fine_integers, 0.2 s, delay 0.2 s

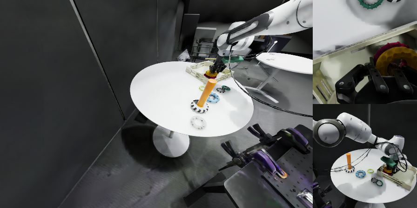R 733 -243 33, -2 1 -100, 27 96 0, 31. Camera 278 509 437, 63 -29 -72, -42 -91 1
73281,-24323,3270,-4315,-30891,-30,3056

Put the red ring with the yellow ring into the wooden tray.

74071,-24649,2381,-4250,-31139,11,0
